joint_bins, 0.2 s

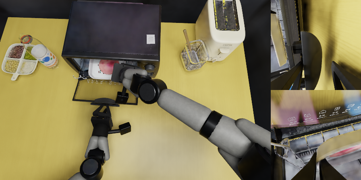R joints -40 8 -66 -72 -83 -9 -45, 537 87 95, 55 20 -81, 7 95 29, 4. L joints 18 50 -38 -120 -60 40 4, 394 159 41, 90 -4 -43, -43 1 -91, 45. Camera 278 27 703, 28 2 -96, 2 -100 -1

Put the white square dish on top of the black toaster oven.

128 128 128 129 128 128 128 0 128 128 128 128 128 128 128 127
